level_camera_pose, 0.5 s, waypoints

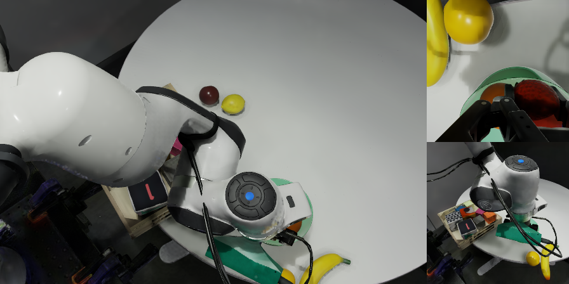R 106 902 287, 16 97 16, -87 6 48, 45. Camera 986, 0 87 49, 100 0 0
R527726322516597516413506548045

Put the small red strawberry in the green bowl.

R531730324516597517412506548005
